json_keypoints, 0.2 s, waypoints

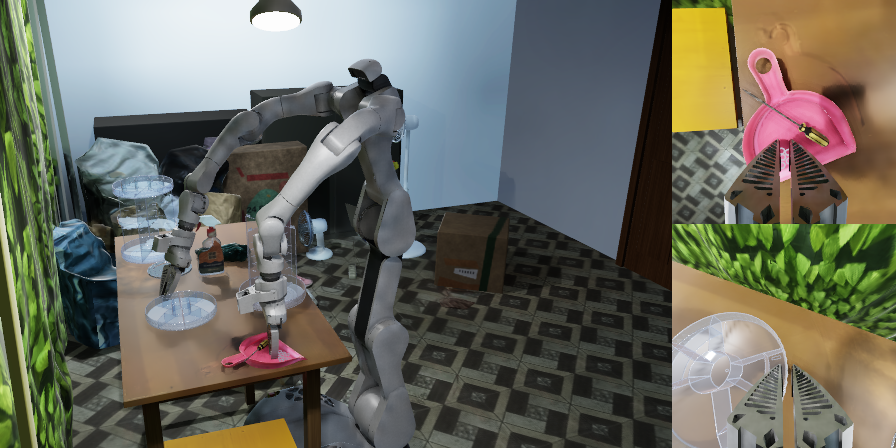R 545 -139 24, 39 14 -91, 34 -94 0, 16. L 319 342 17, 0 -1 -100, -14 -99 1, 16. Base. Camera 770 1783 957, -39 -86 -34, -91 41 0
{"right": {"points": [498.1, -155.9, 132.9, 538.8, -122.3, 23.6, 551.0, -156.6, 23.7]}, "left": {"points": [319.0, 343.8, 136.7, 316.0, 324.8, 16.9, 321.0, 360.0, 16.5]}, "base": [0.0, 0.0, 0.000]}

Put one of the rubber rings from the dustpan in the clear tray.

{"right": {"points": [498.1, -155.7, 133.2, 538.5, -121.5, 23.9, 551.1, -156.9, 23.9]}, "left": {"points": [314.2, 345.2, 136.9, 310.9, 325.8, 17.1, 316.2, 362.4, 16.7]}, "base": [-0.2, 0.1, 0.000]}
